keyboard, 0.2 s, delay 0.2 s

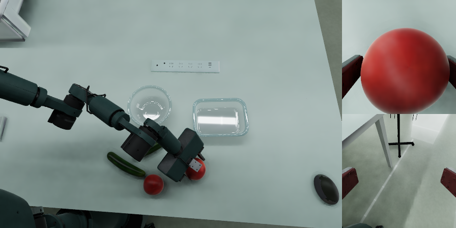R 57 655 -381, 71 62 34, 41 2 -91, 86. L 38 721 51, 40 87 -30, -60 0 -80, 77. Camera 762, -6 94 33, 100 6 0

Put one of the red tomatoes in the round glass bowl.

L> s1 x12
